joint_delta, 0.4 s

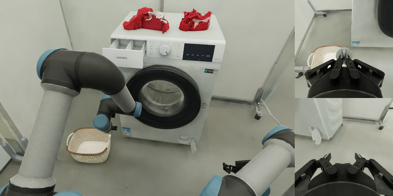R joints -226 6 97 -229 -45 -45, 580 -407 148, 79 20 -57, 24 -97 0, 85. L joints -184 -38 97 -3 78 -183, 601 395 324, 56 17 -81, 8 -99 -15, 8. Camera -126 26 1218, 76 12 -64, 15 -99 0

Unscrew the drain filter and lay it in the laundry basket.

R500500500500500500501 L520487493521508513492
